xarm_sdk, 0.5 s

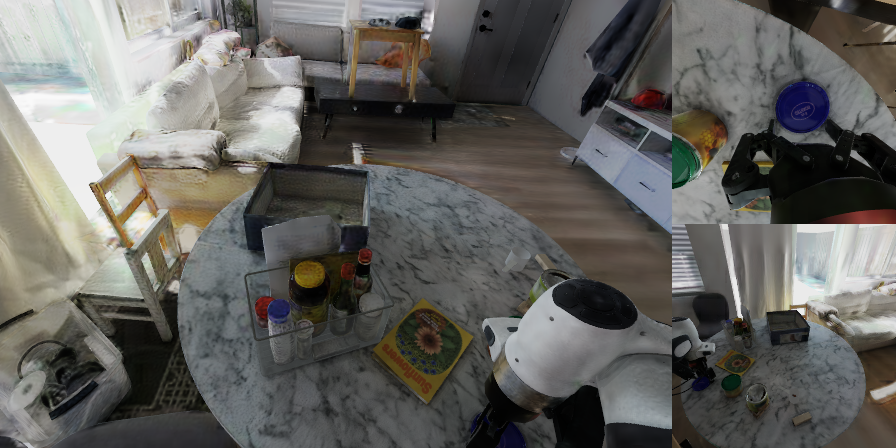R 353 55 3, -1 -1 -100, -17 99 -1, 89. Camera 361 420 600, 59 -51 -63, -61 -79 7
arm.set_servo_cartesian([352.8, 55.4, 3.5, -179.3, -0.9, -170.4])
arm.set_gripper_position(850)

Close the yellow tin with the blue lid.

arm.set_servo_cartesian([339.6, 54.9, 3.1, -179.8, -0.1, -170.4])
